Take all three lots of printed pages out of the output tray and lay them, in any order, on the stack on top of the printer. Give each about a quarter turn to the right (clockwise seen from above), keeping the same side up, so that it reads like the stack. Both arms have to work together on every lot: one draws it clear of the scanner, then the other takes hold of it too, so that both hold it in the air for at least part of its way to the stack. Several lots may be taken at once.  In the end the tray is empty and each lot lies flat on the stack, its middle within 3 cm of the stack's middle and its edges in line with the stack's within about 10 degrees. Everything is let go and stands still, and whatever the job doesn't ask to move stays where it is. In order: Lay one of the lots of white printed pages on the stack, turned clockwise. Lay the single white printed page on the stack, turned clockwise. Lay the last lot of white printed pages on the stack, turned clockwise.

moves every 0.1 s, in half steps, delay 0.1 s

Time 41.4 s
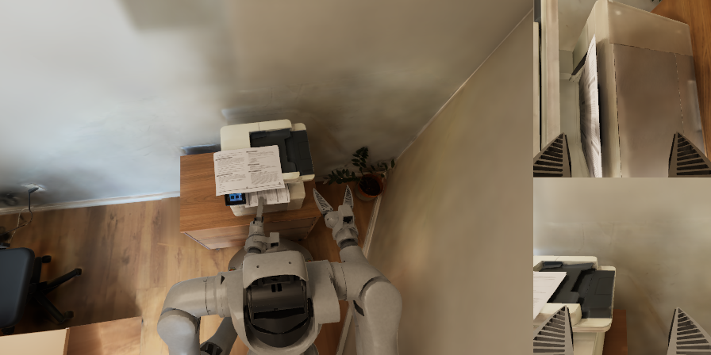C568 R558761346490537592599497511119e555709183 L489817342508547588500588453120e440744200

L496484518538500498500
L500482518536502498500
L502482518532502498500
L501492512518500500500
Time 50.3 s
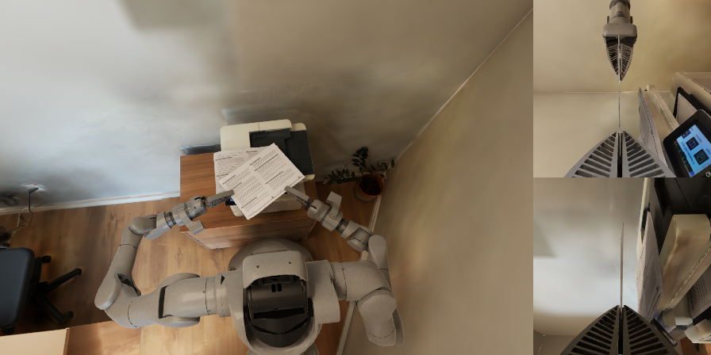C568 R514770349419500558501600501001e577748225 L462770345591501543500600498001e381716248

R500498514e506500505 L498494516
R502500504e508496497
hold
hold
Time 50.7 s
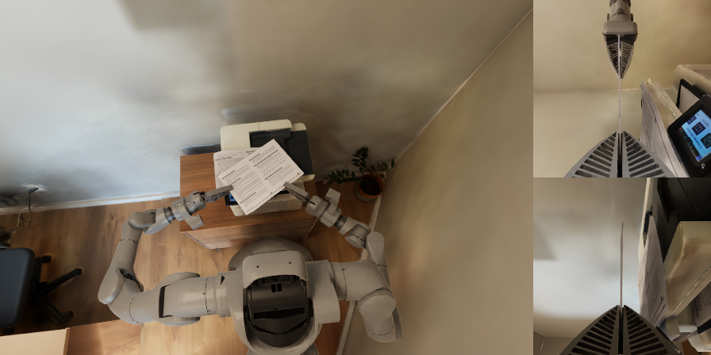C568 R513769352419500559501600501001e577749227 L461769348590501543500600499001e381717251

hold
R502502500500502500490 L496500496500500500540
L491498491500498500540
R490500499500506500499 L469494474500488500527
R482500500500512500499 L450488460500480498507
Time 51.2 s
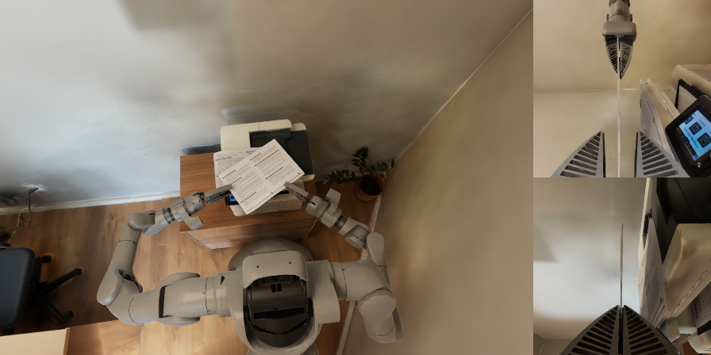C568 R514770353420500560500600501001e577749227 L460770348590501543499600499036e381717251

R480504498500514498499 L452506444496482500500
R474504499498518498499 L454506441496482500500
R466504500498524500499 L450500442498480500500e500472411
R468502500498524500499 L454504441496482500500e508482410
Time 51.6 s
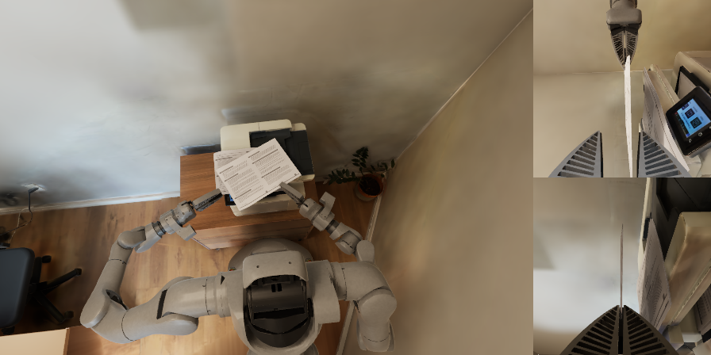C568 R508770353427500568501600501001e567746218 L448765341582500557499600502042e379708235

R464502502496530500499 L464510444494484497500
R457504503494532497499 L471508454496486498500
R477502504494524499499 L483504472498492498500
R485504504492520499499 L496504485
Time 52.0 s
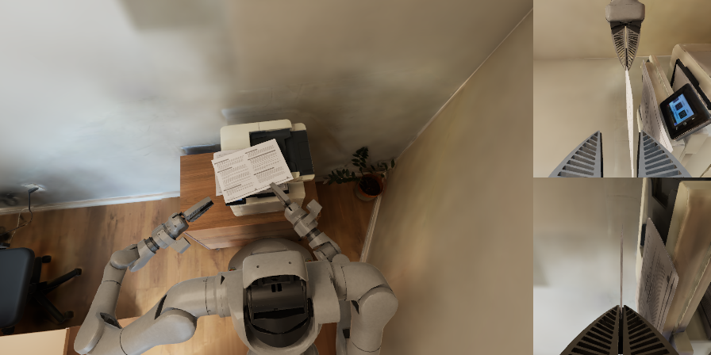C568 R499770353440503580502600498001e550739207 L440765332576500565500600500042e380706222

R477508504492518497499e465464470 Le510514483
R477506504492518497499e477468473 Le510518481
R488510503494516497499 L500496502
R490510501492512497499
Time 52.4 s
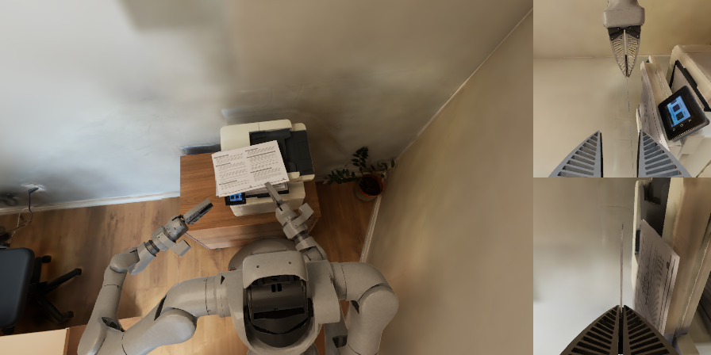C568 R494771354450507586502600493001e543733202 L440766331575500566501600500042e381707219

R492512501492508497499e501488488
R494508503492508497499e515496490
R496508502494506497499
R496502502
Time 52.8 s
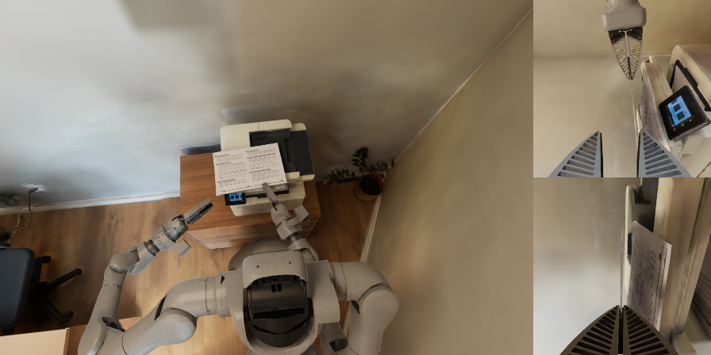C568 R492773354456512589503599488001e542730200 L440766331575500566501600500042e382708219

R494506501496504498499
R492508501492506497499e507498495
R496506502494506499499e517502496
hold
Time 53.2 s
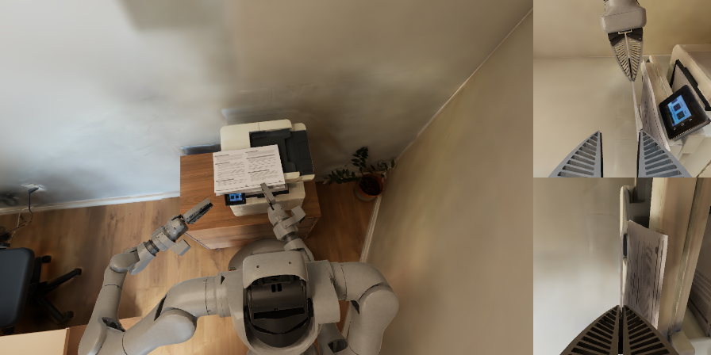C568 R491774354458516590503599484001e542729199 L440766331575500566501600500042e382708219

hold
hold
hold
R498506502491498489523
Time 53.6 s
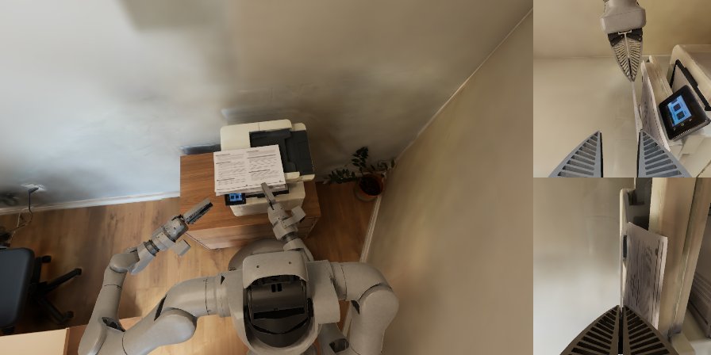C568 R491774354459516590503599484001e543730199 L440766331575500566501600500042e382708219

R495512506484498480523
R497498506491498487517e516508502 Le500498498
R500502504489500493500e515512506
R504516502479500490500
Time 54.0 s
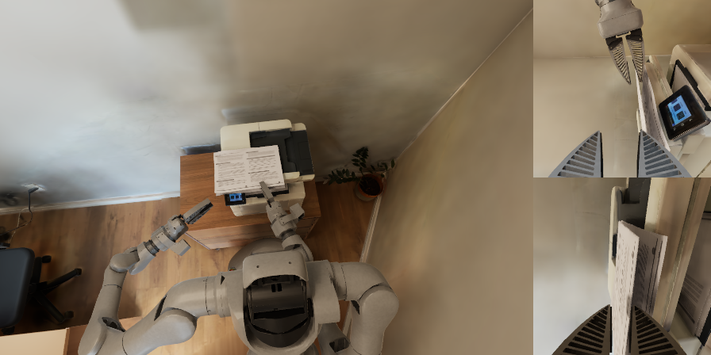C568 R490776354460526588512597477022e544730199 L440766331575500566501600500042e382708219

R502514504479500490500
R499500506491500493500e507514511 Le500498498
R500502504492500495500
R509504493494500495500
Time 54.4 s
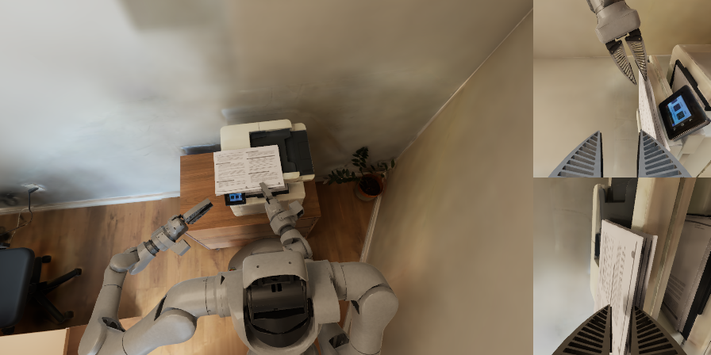C568 R490780354462541583518591464022e544732200 L440766331575500566501600500042e382708219

R510498483
R514500465
R519502456
R526496449
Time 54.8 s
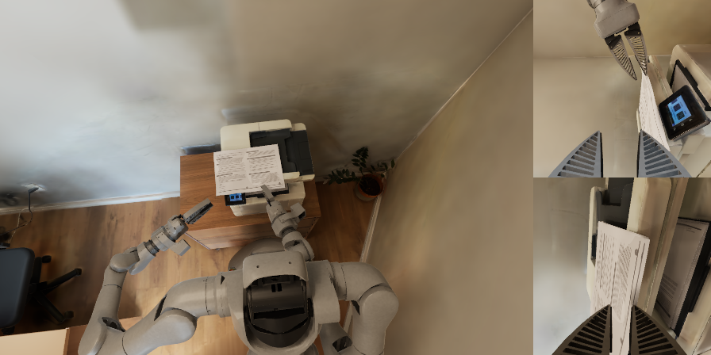C568 R492779350462542583519591463022e547730198 L440766331575500566501600500042e382708219

R526490451
R520492466
R517482470
R520468468
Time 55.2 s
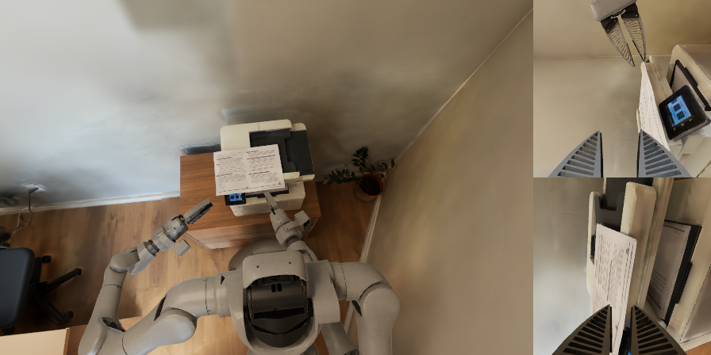C568 R495777342462542582519591462022e551722191 L440766331575500566500600500042e382708219

R515466472
R510470479
R507482489
R505496494
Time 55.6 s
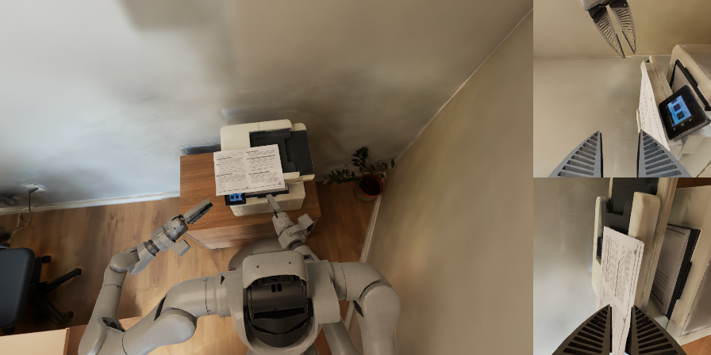C568 R498771338462542583518591462022e554716187 L440766331575500566500600500042e382708219

R504502498
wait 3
R510498503502500496500e500498498
R527494511507500489500e500498498
R548486521514500479500e500496498
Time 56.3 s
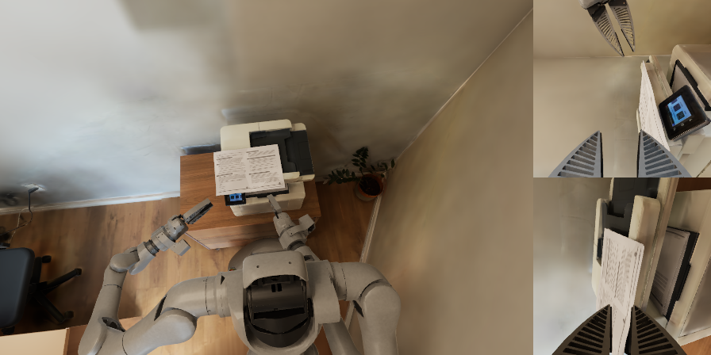C568 R500771338463542583521591463022e554716186 L440766331575500566500600500042e382708219

R563480527519500470500e498496498
R579474531522500462500e498494498
R587470530525498455500e498492496
R592468526526494447500e498490496
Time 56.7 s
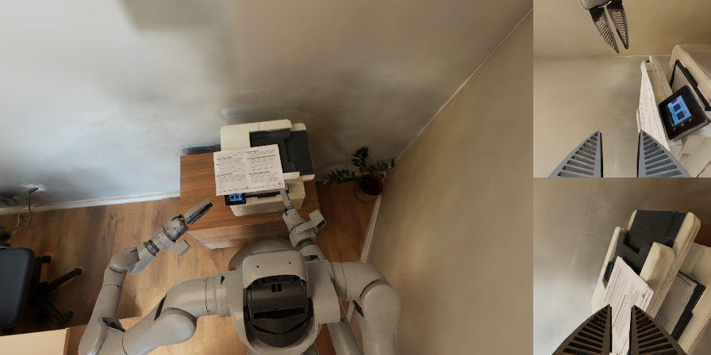C568 R514766344473537589542588476022e554715186 L440766331575500566500600500042e382708219

R590470520525492440500e498490496
R585474514521490438500e498490496
R582480507517486436500e499490494
R578488501511486435500e499488494
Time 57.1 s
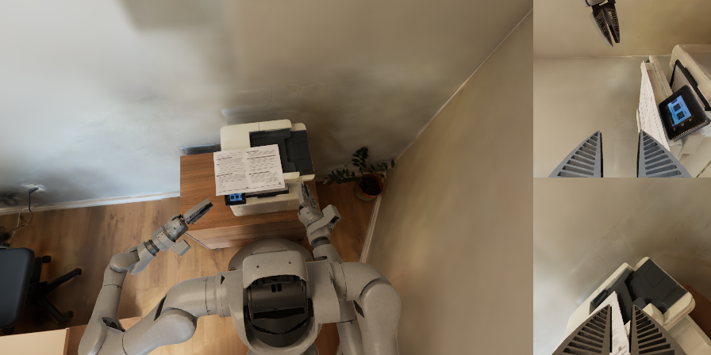C568 R533760349482530594577564494022e555713185 L440766331575500566500600500042e382708219

R573498494507486438500e501488494
R569504492502486442500e501488494
R566510487500488446500e501488494
R560510487497490451500e501488494
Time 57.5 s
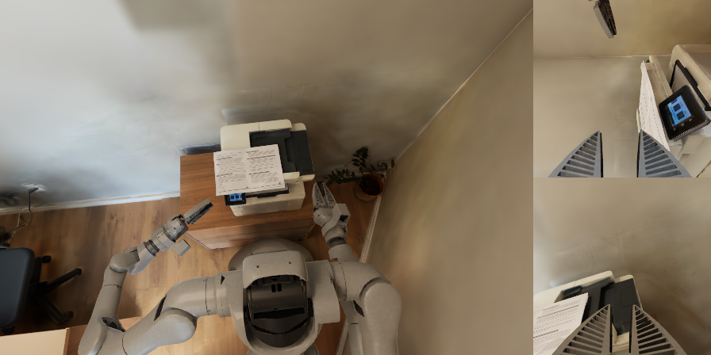C568 R548759348486532594597524506022e555711184 L440766331575500566500600500042e382708219

R550512485496492461500e500490496
R540510488495494471500e500494496
R525510491496496483500e500496498
R511506495499498494500e498498500
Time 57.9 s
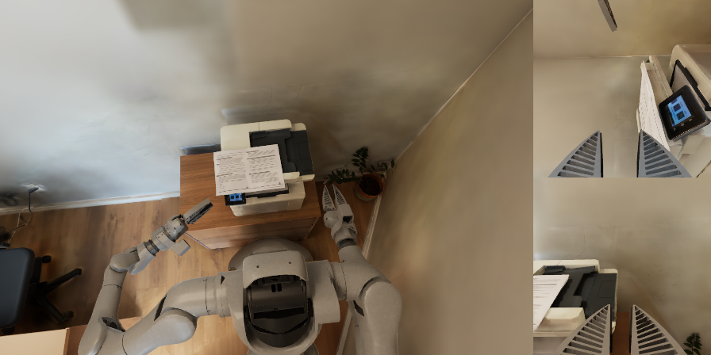C568 R557760346490536593599499511022e555709183 L440766331575500566500600500042e382708219

R504504498
R504502498
R504502500
R504502500
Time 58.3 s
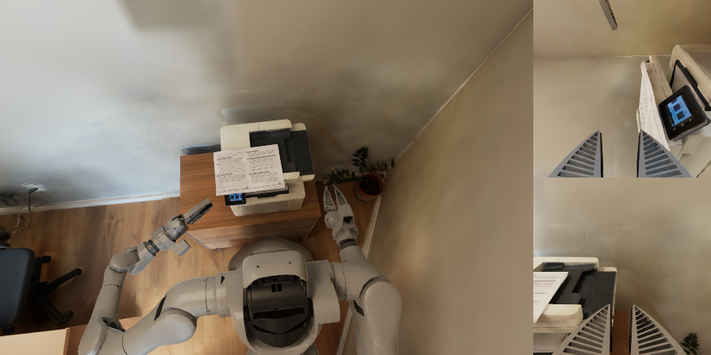C568 R558760346490537592599498512022e555709183 L440766331575500566500600500042e382708219

hold
hold
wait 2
L530500497494494503540
L561502493489488505540
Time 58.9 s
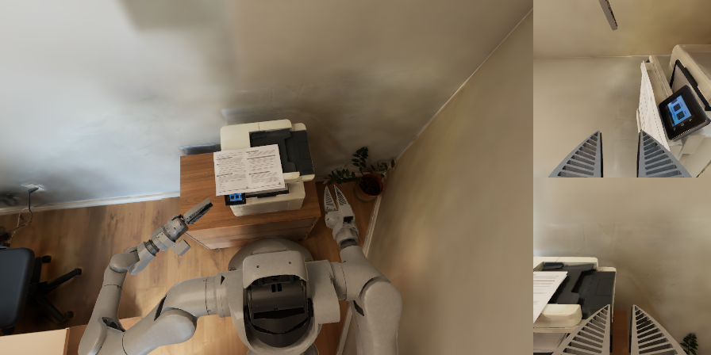C568 R558760346490537592599498512022e555709183 L440766332575501566500600499051e382707217

L595508480483486506540
L605512480479482506540
L609514482479480508530
L608518486477480509513
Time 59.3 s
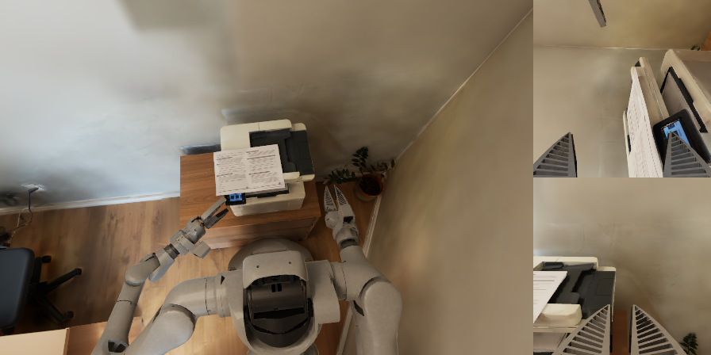C568 R558760346490537592599498512022e555709183 L459768330567513573494599488112e389707203

L598536491477480509500
L585552495479480508500
L566574501483480510500
L553580508485480510500
